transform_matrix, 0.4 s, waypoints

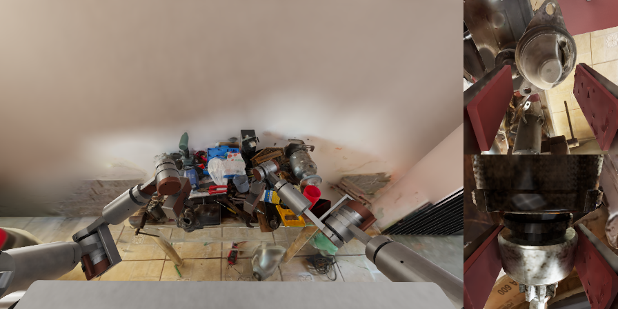R 512 -113 54, 0 -1 -100, 83 -55 1, 42. L 421 225 194, 0 -1 -100, -98 20 0, 41. Base. Camera 61 0 881, 73 1 -68, 1 -100 -1
right matrix: 0.552 0.834 0.005 0.512 0.834 -0.552 -0.006 -0.113 -0.002 0.007 -1.000 0.054; gripper: 0.042
left matrix: -0.196 -0.981 0.003 0.421 -0.981 0.196 -0.006 0.225 0.006 -0.004 -1.000 0.194; gripper: 0.041
base: 0.000 0.000 0.000

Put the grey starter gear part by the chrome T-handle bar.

right matrix: 0.551 0.834 0.003 0.510 0.834 -0.551 -0.007 -0.113 -0.004 0.006 -1.000 0.039; gripper: 0.024
left matrix: -0.197 -0.980 0.004 0.421 -0.980 0.197 -0.008 0.225 0.007 -0.005 -1.000 0.194; gripper: 0.042
